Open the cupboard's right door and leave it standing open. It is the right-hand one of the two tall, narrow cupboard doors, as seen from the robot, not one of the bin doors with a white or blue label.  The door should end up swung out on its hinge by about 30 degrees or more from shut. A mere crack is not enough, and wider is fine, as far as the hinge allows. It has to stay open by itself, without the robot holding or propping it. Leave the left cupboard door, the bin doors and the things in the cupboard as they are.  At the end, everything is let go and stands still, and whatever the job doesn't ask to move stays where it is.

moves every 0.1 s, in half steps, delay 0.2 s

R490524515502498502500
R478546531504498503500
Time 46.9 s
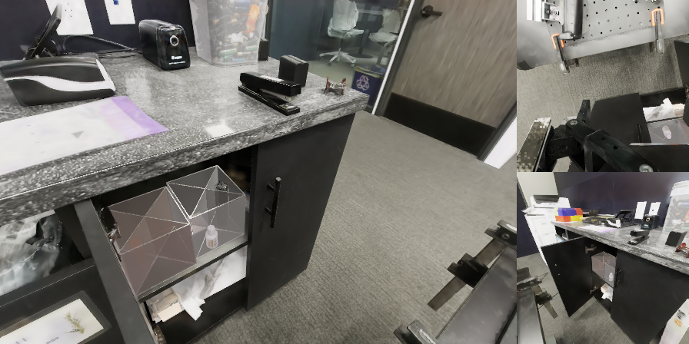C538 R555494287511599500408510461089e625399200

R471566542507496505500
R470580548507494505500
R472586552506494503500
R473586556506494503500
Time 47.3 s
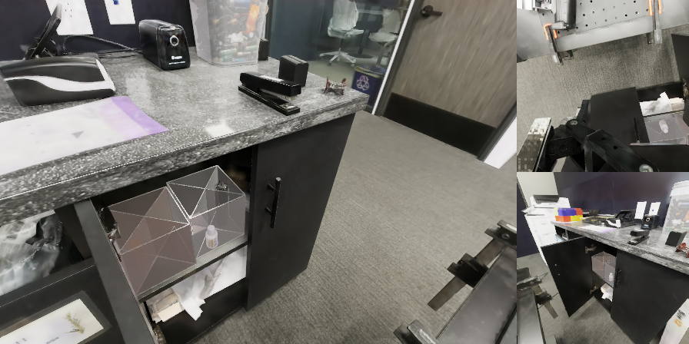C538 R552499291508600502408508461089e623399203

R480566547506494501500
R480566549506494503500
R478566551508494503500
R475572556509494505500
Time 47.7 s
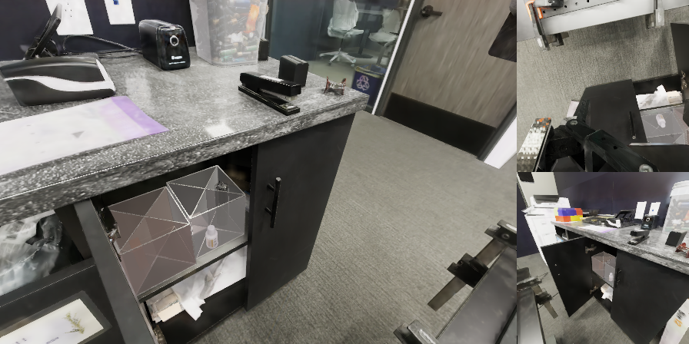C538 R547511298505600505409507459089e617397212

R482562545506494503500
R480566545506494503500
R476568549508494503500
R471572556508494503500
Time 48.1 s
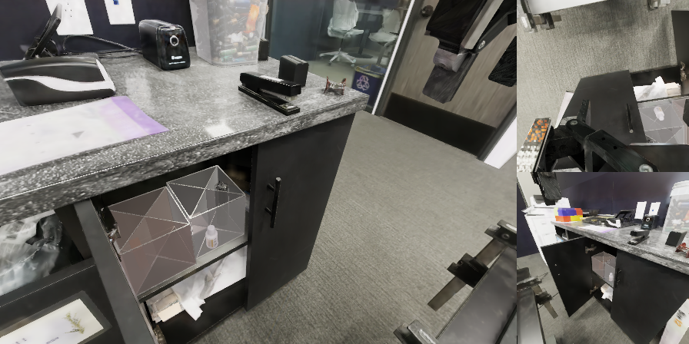C538 R543520304502600508410505457089e611397221

R474560546506496503500
R470564548506498503500
R468566552507498505500
R465572557507496505500
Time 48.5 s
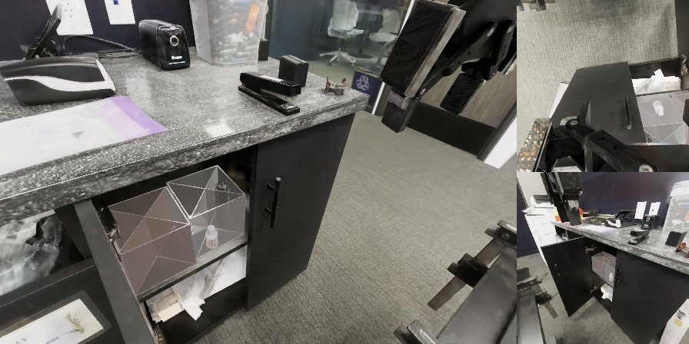C538 R539530310499599512411505455089e606398231

R472562548504498503500
R470566550506498503500
R469568556507498505500
R466574561509496507500
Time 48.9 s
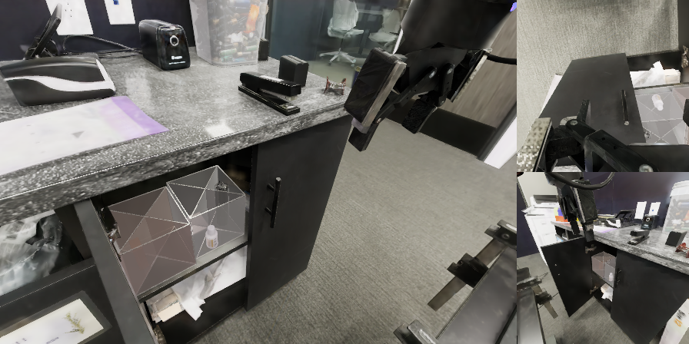C538 R535539316497599515412504453089e600401242

R472564550507498505500
R470568550507498505500
R466570551507496505500
R461574555507496505500
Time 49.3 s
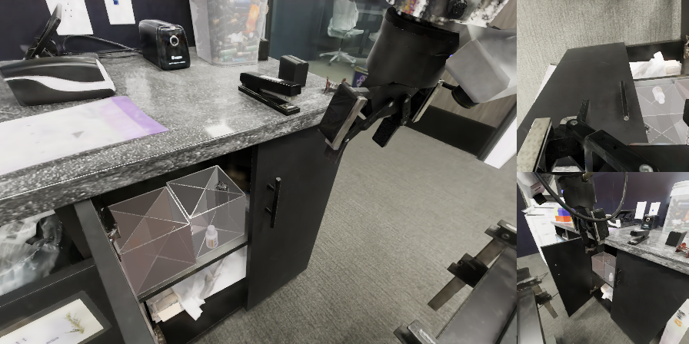C538 R531548323493598518413503451089e595406252

R468562547506496503500
R466566549506496503500
R464570551507496505500
R461576555509496507500
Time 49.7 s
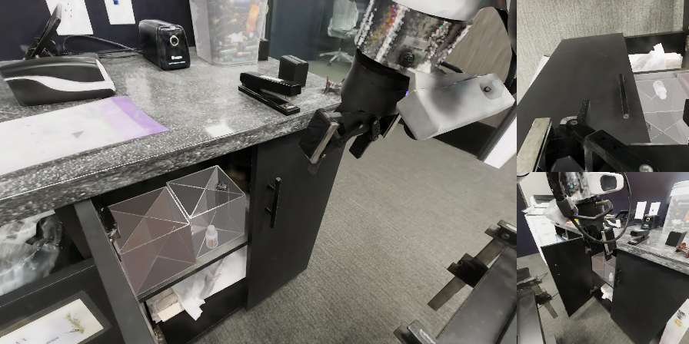C538 R527558330490597520414502449089e589413261

R468566549507498505500
R468570549507498505500
R466570551509496505500
R463572555509496505500
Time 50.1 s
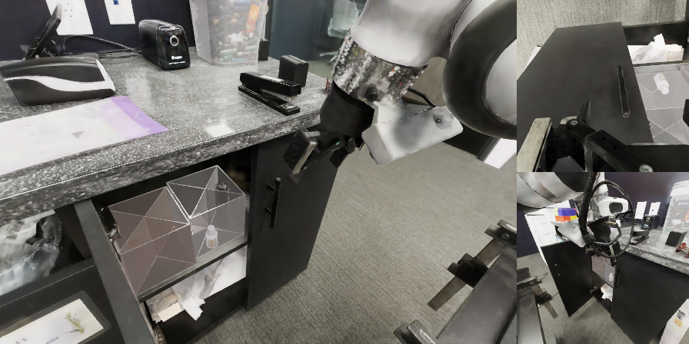C538 R522567336487596523415501448089e583422268

R468564549508496503500
R471560544506496503500
R475554540506496503500
R477546537506496503500
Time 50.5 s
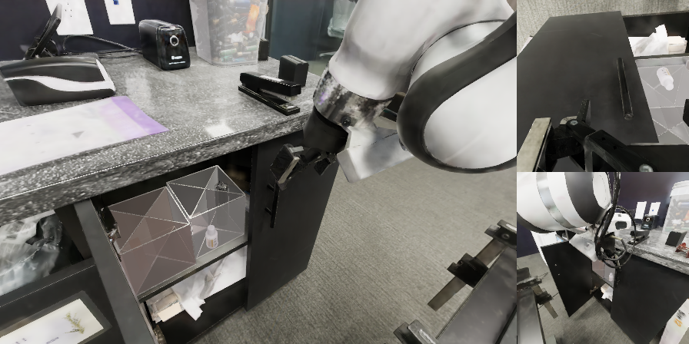C538 R518577342484595526415500447089e578431274

R482538533506496503500
R483532526506496501500
R487526522
R488522518
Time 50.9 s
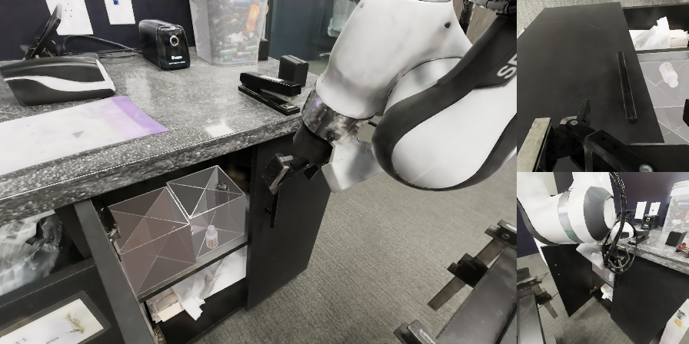C538 R515583347481594527416499446089e575438277

R490520517504498501500
R492518517
R494520515
R496516513
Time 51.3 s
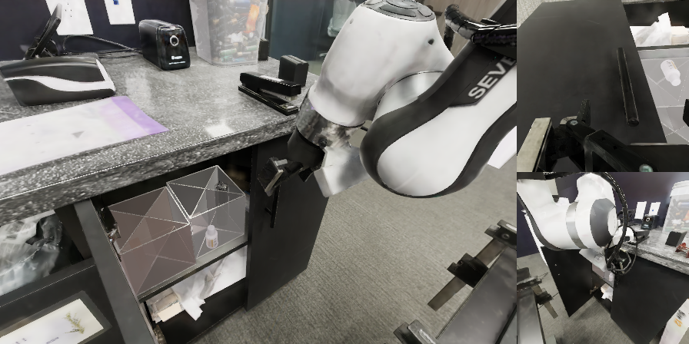C538 R513586349480594528416499445089e573442279

R497512508
R499506506
R501504504
hold
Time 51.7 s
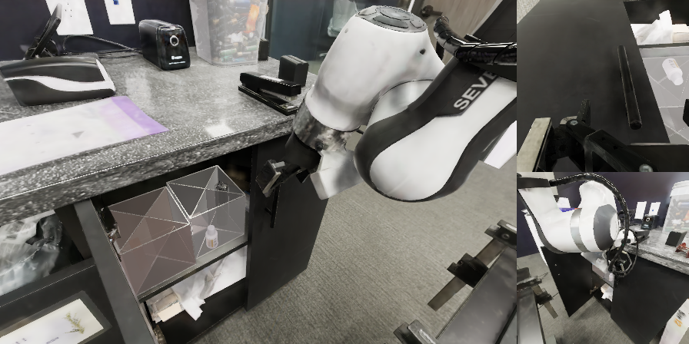C538 R513588350480594529416499445089e572444280

hold
hold
hold
hold
hold
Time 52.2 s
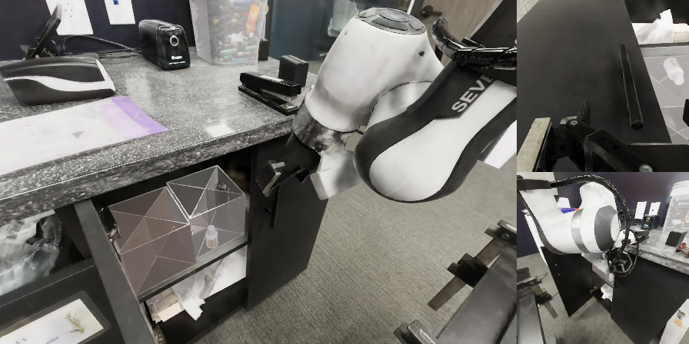C538 R513588351480594529417500445089e572444280

hold
hold
R492514513500500500464
R481528525500500500465
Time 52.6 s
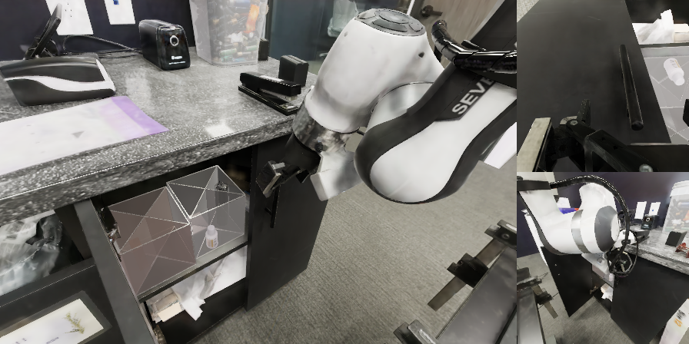C538 R513589351480593529417500444089e572445280

R483526522500500500460
R488522516500500500460
R495514507498500498460
R499506504498500498460
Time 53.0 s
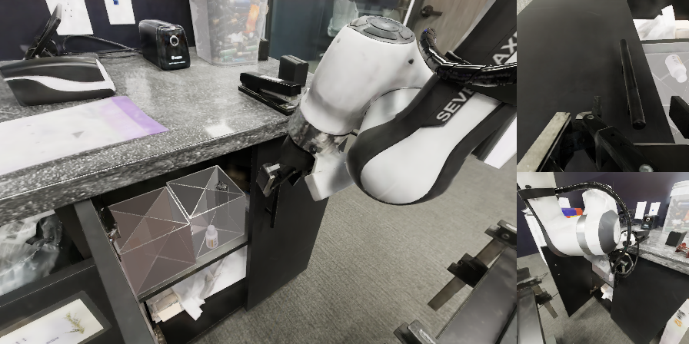C538 R511591353480593530417500444063e571447281

R500502502498500498460
R500500500498500498460
R502502498498500498468
R502502498498500498477
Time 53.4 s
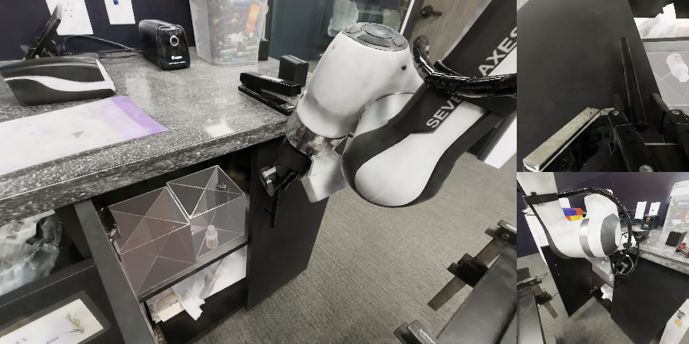C538 R510592354479593531417500444027e571449281

R504502498498500500486
R502502498498500500488
R502502498498500500488
R502502498498500498487
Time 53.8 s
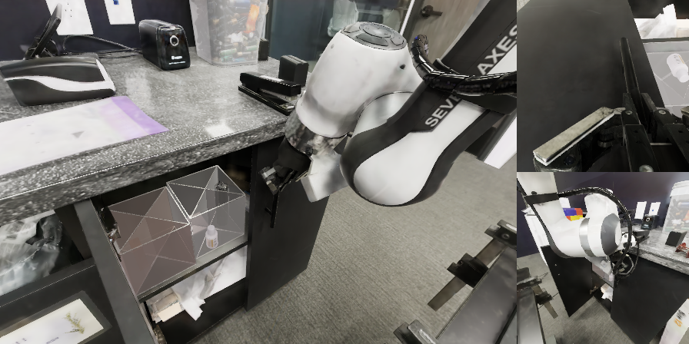C538 R510592354480593530417500444013e571449281

hold
hold
hold
hold
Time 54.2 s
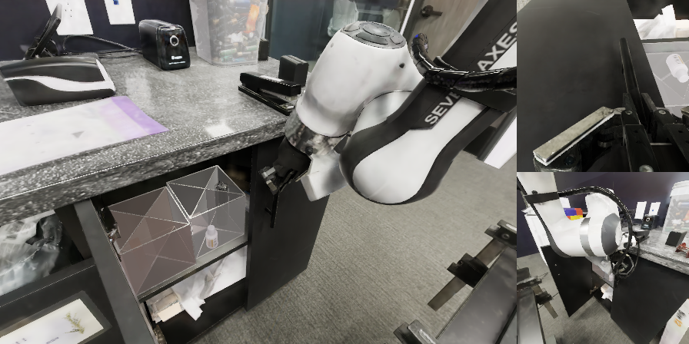C538 R510592354480593530417500445013e572449282

R516500484500494500490
R530502470500490500490
R554500451500484500490
R574500434500480500490
R587500426500478500490
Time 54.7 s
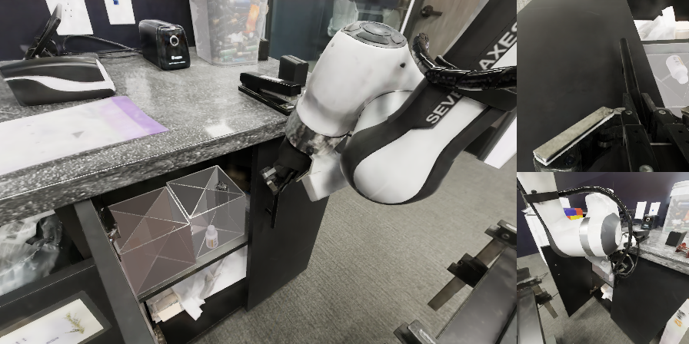C538 R511592353480593529418500443013e572449282

R599500423498480500490
R609500423498480498490
R615500425498482498490
R601500439498486498490
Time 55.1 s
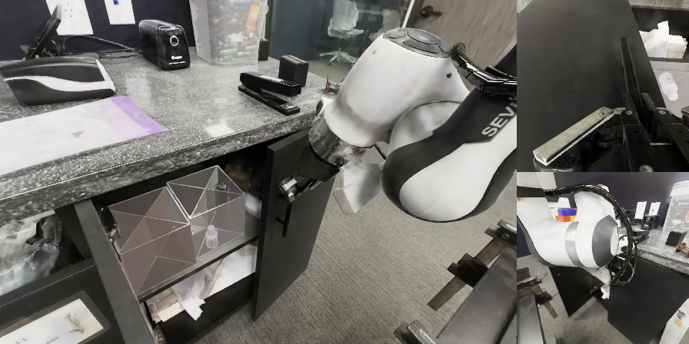C538 R518592346476593528425500434013e574445282

R604500446498486498490
R609500452498486498490
R611500453498486498490
R602500461498488498490
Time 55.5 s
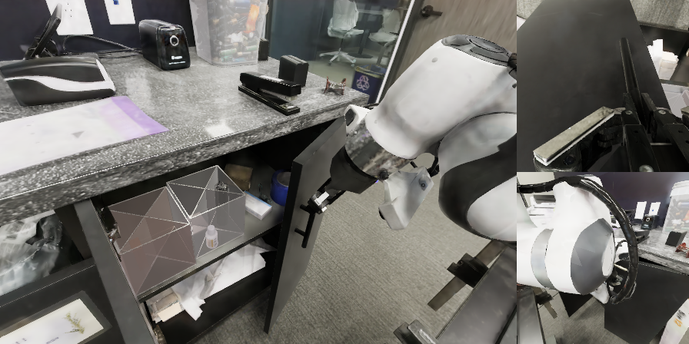C538 R529592339473593525432500427013e578442282

R595500468498490498490
R585498475498492498490
R576498480498494498490
R568498483
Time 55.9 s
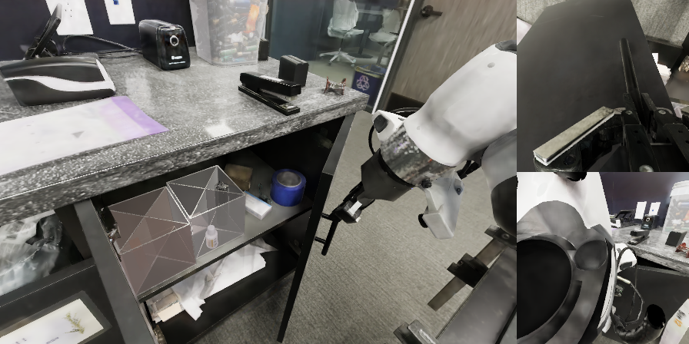C538 R540592335471593523438500421013e583440284

R561498486498498500490
R553498489e533490508
R549498490498498500490
R547498490
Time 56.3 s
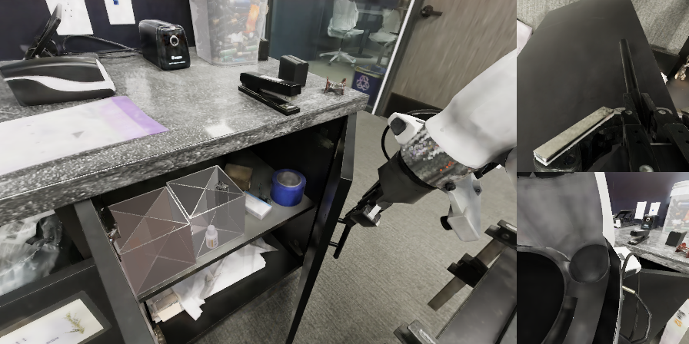C538 R546592333471593521441500419013e587439285

R547498490
R543498490500502500490
R535498493
R529498494e516494502
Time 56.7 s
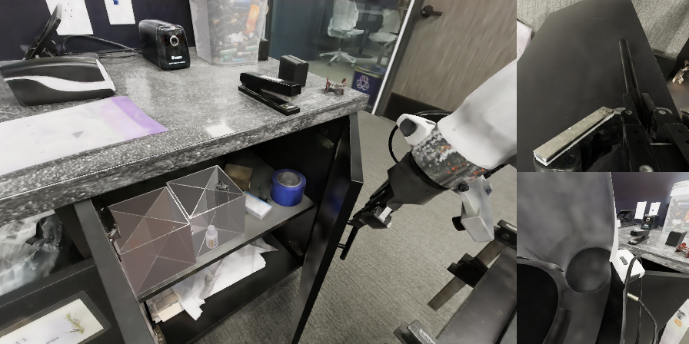C538 R550592333470593520443500418013e590439287

R528498494e514494502
R526498495
R524498495
R522498495
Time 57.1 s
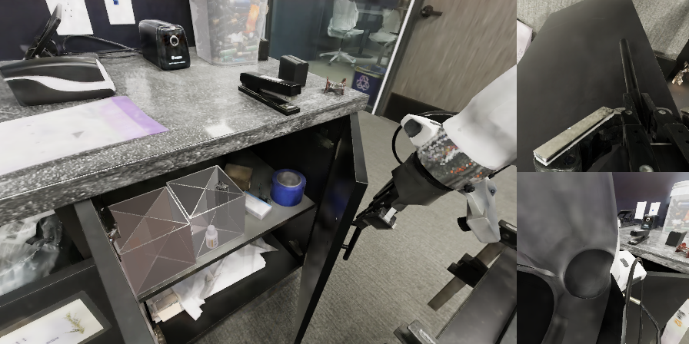C538 R551592333470593520444500417013e591439287

R520498495
R520498495
R520498495
R520498495
R520498495
R520498495
R520498495
R520498495
R520498495
R520498495498506500518
R520498495498506500518
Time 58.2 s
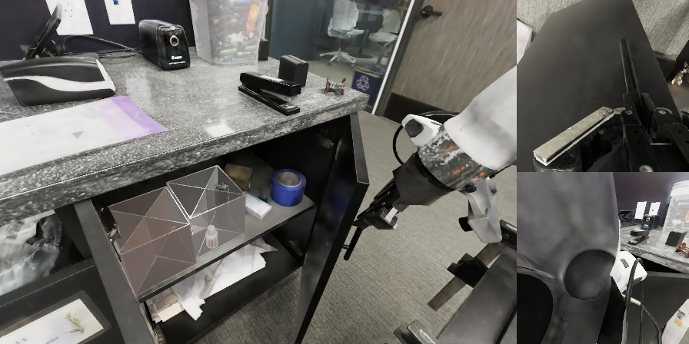C538 R551592333470593520444500417013e592439287

R520498495498506500518
R512494496500504500509
R500492498
R492490501
